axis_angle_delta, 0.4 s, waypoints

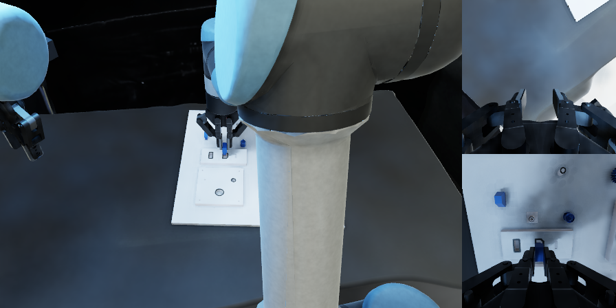R 525 -93 64, -8 -1 -100, -19 -98 2, 11. L 328 247 310, 0 2 -100, -69 -72 -2, 36. Camera -124 0 723, 67 -11 -73, -16 -99 0

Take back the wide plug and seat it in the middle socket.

right position: -0.4 -0.1 -0.6; rotation: 0.11 0.94 -0.33 0.5; gripper: 0.0
left position: 0.0 0.0 0.0; rotation: -0.38 0.91 -0.16 0.2; gripper: 3.6
